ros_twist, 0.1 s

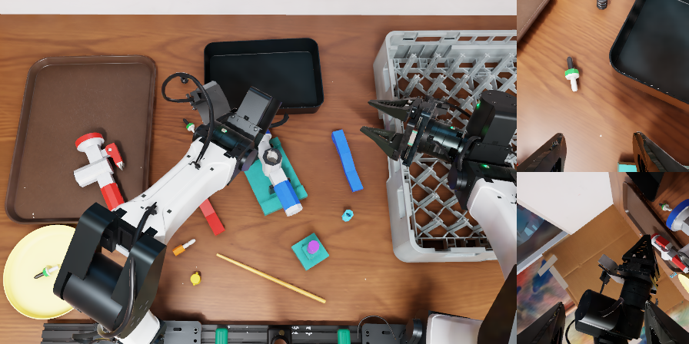R 369 -151 226, 46 87 -19, -58 13 -81, 48. L 397 127 123, 58 29 -76, 49 -87 3, 40. Camera 29 38 898, 34 1 -94, 1 -100 0

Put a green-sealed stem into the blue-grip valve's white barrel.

right_twist: {linear: {x: 0.000, y: 0.000, z: 0.000}, angular: {x: 0.00, y: 0.00, z: 0.00}}
right_gripper: {position: 0.048}
left_twist: {linear: {x: 0.010, y: 0.031, z: -0.068}, angular: {x: 0.04, y: 0.11, z: 0.17}}
left_gripper: {position: 0.040}
